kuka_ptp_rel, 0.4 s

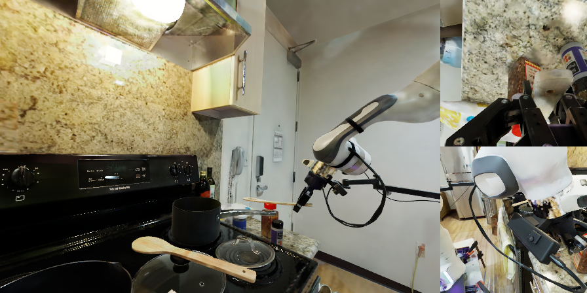R joints -7 -19 -36 -152 19 156 -58, 391 -303 149, 46 -1 -89, 2 100 0, 24. Camera 348 512 380, 46 -89 2, -89 -46 5

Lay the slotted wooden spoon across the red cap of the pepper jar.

PTP_REL {A1 0.05, A2 0.09, A3 -0.02, A4 0.09, A5 0.12, A6 -0.01, A7 -0.09}
GRIP(0.0)
